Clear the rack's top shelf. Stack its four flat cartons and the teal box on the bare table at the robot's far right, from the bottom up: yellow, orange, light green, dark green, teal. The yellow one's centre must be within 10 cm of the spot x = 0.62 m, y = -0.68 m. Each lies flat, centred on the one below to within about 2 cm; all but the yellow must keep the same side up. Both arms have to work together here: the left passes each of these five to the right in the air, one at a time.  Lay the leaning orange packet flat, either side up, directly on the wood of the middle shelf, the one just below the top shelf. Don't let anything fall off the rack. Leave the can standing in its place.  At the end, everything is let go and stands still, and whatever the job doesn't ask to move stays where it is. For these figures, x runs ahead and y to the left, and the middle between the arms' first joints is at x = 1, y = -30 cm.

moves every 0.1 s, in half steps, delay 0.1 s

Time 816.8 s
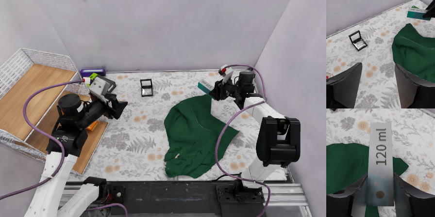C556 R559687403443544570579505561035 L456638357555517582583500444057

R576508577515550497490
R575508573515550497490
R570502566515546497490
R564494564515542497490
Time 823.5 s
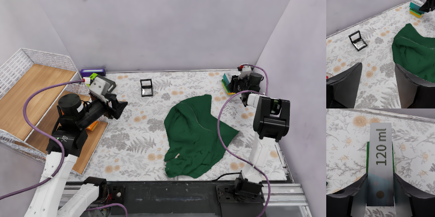C556 R595707431482540590598500519053 L456638357555517582583500444057

R500500500500500500505
hold
R503498500
hold
R503484497
R505472494
R506442484
R508412475
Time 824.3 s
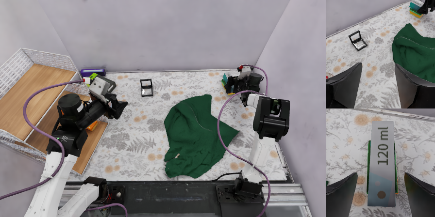C556 R595708431481540590598501520075 L456638357555517582583500444057

R511370459
R512334445507500498500
R509362455507500498500
R504394454
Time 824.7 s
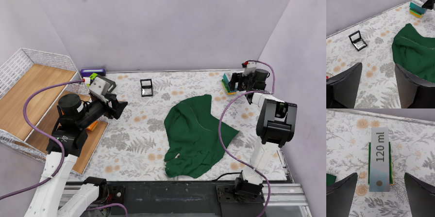C556 R597694427483540590598501519075 L456638357555517582583500444057

R499436457
R497470463493498502500
R497472472
R497468482
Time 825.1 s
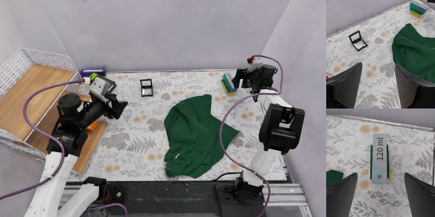C556 R598686423483540590598501519075 L456638357555517582583500444057

R496470486
R495470488
R496470489
R498478493
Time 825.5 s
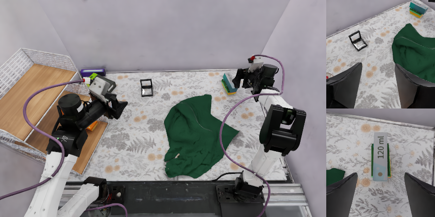C556 R598684421482541590598501519075 L456638357555517582583500444057

R498496496
R500512497
R501518498
R501518498
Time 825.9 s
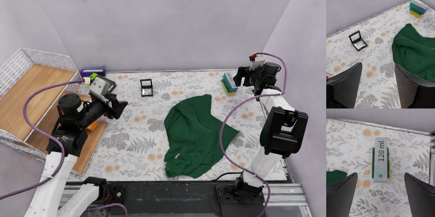C556 R598680421482538591598500519075 L456638357555517582583500444057

R501518498
R501516498
R501514498
R502510501
R502508501
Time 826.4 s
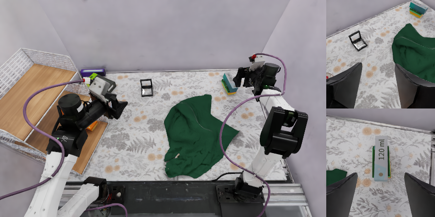C556 R598681420482539590598500519075 L456638357555517582583500444057

R500508503
R500508503
R500508503
R500508503
R500506503
R502506501
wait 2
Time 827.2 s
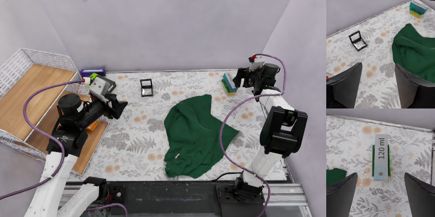C556 R598682420482540590598501519075 L456638357555517582583500444057

hold
hold
hold
hold
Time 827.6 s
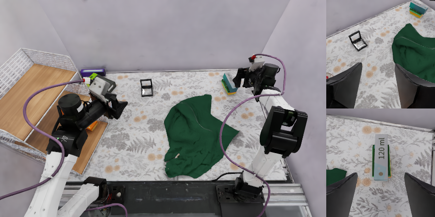C556 R598682420482540590598501519075 L456638357555517582583500444057

hold
hold
hold
hold
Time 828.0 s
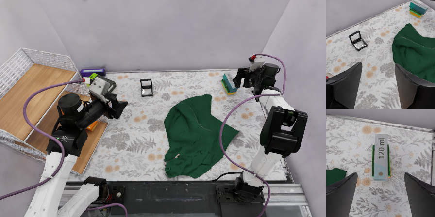C556 R598682420482540590598501519075 L456638357555517582583500444057

hold
hold
hold
hold
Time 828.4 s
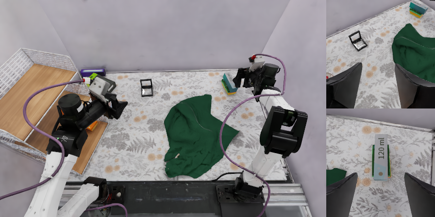C556 R598682420482540590598501519075 L456638357555517582583500444057

done
